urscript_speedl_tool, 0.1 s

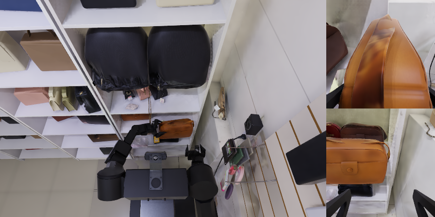R 183 1232 434, -2 34 94, 100 0 2, 84. L -18 1295 602, 94 27 21, 21 2 -98, 80. Camera 1446, -2 86 51, 100 2 0

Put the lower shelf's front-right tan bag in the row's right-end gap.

speedl(in_tool([0.000, 0.000, 0.000, 0.00, 0.00, 0.00]), a=5) # right
rq_move(38) # right
speedl(in_tool([0.010, 0.130, -0.051, -0.09, 0.04, 0.02]), a=5) # left
rq_move(155) # left
